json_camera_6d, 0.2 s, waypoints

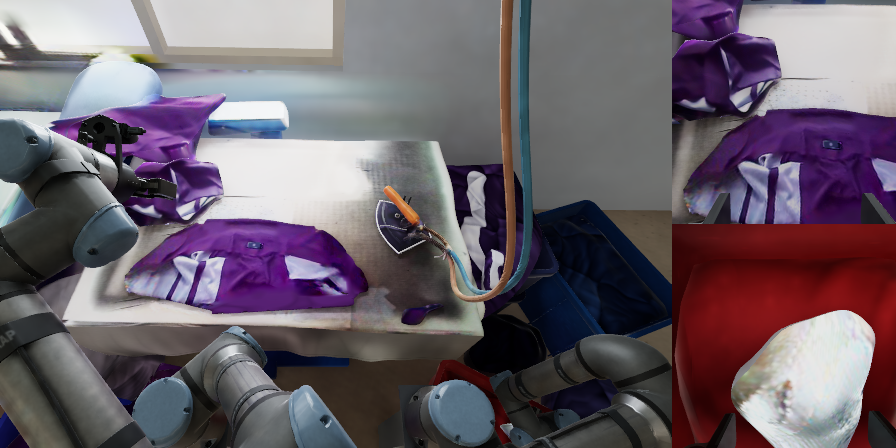R 665 747 1265, -2 56 83, -47 72 -50, 87. L -379 -59 717, -1 9 100, 100 2 1, 87. Camera 992, 2 -56 -83
{"right": {"position": [0.665, 0.747, 1.265], "rotation": [0.881, 0.403, -0.249, -0.473, 0.723, -0.504], "gripper": 0.087}, "left": {"position": [-0.379, -0.059, 0.717], "rotation": [0.023, -0.995, 0.093, 1.000, 0.023, 0.005], "gripper": 0.087}}

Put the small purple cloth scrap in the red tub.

{"right": {"position": [0.665, 0.740, 1.255], "rotation": [0.885, 0.394, -0.249, -0.466, 0.727, -0.504], "gripper": 0.088}, "left": {"position": [-0.379, -0.059, 0.717], "rotation": [0.023, -0.995, 0.093, 1.000, 0.023, 0.005], "gripper": 0.087}}
